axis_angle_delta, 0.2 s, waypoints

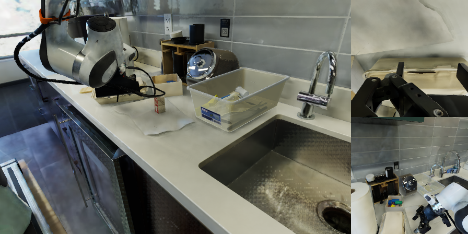R 466 298 67, 32 53 -79, -85 53 2, 75. Camera 77 -441 370, 60 65 -46, 72 -70 -5

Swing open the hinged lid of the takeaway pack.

position: 1.1 0.7 0.7; rotation: 0.48 -0.77 0.42 2.3; gripper: 7.4
